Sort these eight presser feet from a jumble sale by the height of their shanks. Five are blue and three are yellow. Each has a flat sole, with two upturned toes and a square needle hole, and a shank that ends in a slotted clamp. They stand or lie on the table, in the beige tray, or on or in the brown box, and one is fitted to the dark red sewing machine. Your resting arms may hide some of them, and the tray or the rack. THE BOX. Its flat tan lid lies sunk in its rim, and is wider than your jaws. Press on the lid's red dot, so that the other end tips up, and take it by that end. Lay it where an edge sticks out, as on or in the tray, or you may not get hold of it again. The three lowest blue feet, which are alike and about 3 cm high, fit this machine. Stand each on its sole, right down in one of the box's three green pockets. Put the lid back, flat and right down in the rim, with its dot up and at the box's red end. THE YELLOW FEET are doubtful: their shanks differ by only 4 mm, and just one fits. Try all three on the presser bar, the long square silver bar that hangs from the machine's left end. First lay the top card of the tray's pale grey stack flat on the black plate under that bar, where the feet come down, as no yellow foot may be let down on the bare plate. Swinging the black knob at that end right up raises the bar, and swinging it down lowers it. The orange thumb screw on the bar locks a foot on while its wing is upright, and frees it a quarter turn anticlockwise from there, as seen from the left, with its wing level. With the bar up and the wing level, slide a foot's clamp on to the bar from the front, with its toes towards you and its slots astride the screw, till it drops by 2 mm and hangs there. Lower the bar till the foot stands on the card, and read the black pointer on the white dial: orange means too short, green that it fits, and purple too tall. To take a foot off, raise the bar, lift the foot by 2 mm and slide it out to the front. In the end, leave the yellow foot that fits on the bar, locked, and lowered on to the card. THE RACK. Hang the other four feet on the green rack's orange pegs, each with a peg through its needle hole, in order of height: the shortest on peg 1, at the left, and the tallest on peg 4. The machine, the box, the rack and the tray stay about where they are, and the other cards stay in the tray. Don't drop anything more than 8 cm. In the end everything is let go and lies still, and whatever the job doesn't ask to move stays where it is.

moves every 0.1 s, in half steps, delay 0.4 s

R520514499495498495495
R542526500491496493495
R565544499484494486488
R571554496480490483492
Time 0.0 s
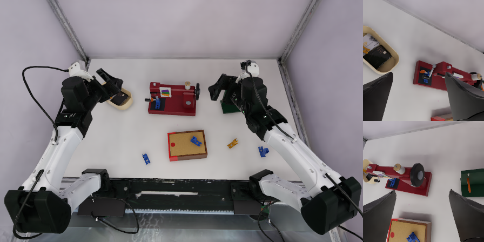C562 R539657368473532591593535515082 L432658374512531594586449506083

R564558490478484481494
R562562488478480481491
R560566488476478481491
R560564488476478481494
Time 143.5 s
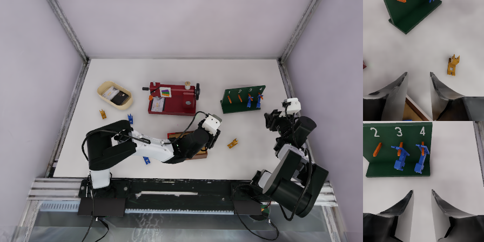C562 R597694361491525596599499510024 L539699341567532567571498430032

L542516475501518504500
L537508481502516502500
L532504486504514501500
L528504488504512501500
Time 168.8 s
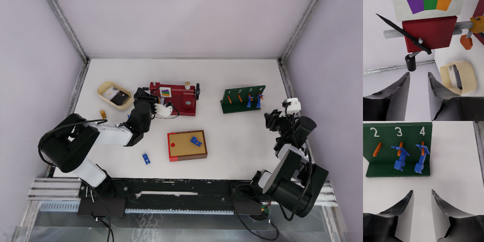C562 R597694361491525596600499510024 L457683384505520598497598480026

L515490526
L513494524
L510492515
L509490511
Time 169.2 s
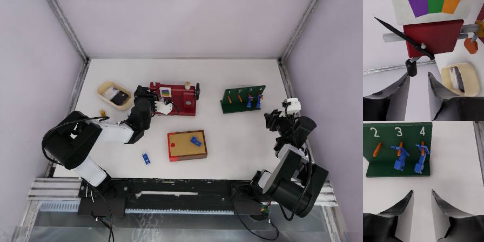C562 R597694361491525596600499510024 L457682386505519598498598481026

L507490509
L507490509
L507490509
L507490507
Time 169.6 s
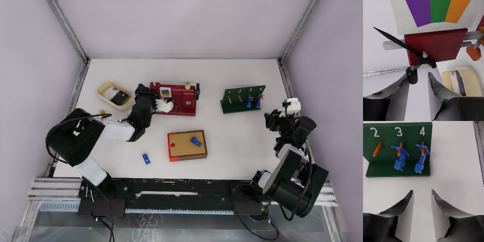C562 R597694361491525596600499510024 L457683388507519598498598481026

L505492507
L502496502
hold
hold
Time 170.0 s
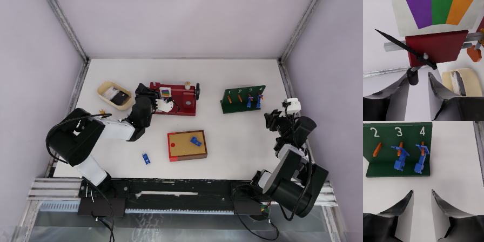C562 R597694361491525596600499510024 L458682389507518598499598482026

hold
hold
L500502500498500500494
L500502500498500500494
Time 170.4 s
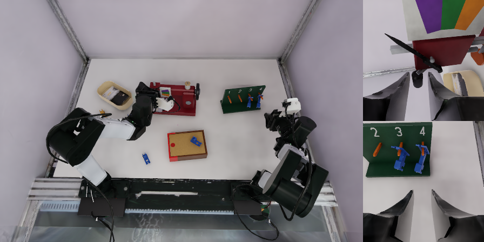C562 R597694361491525596600499510024 L458681390507517598499598483026

L500500500500500500488
L500498500500500498488
L500496500500500498491
hold
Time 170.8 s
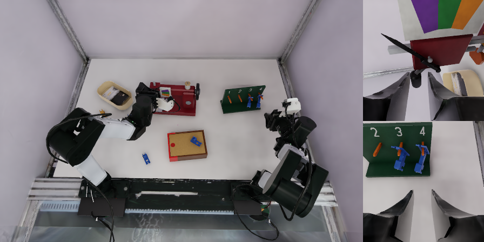C562 R597694361491525596600499510024 L458682389507519598499598481021

hold
hold
L503506494500500500506
L505512491
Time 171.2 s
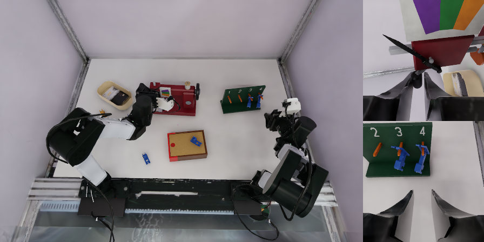C562 R597694361491525596600499510024 L458681390507518598499598482014

L504516486
L504520482
L503524480
L501528478
L499532476
L500536474
L500542472
L498548469
L498554469494500503500
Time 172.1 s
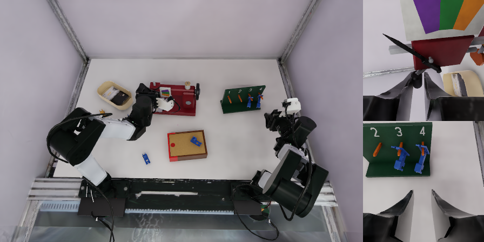C562 R597694361491525596600499510024 L458681389507517598500599483014

L498560469491500505500
L498566471491500505500
L500574472489500507500
L500582472487500506500
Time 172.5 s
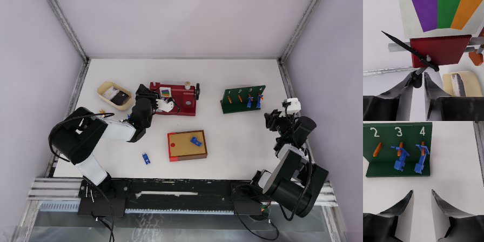C562 R597694361491525596600499510024 L458682388508514599501599486014

L498588473483500508500
L497596475481502509500
L499600476478502511500
L499604478476504513500
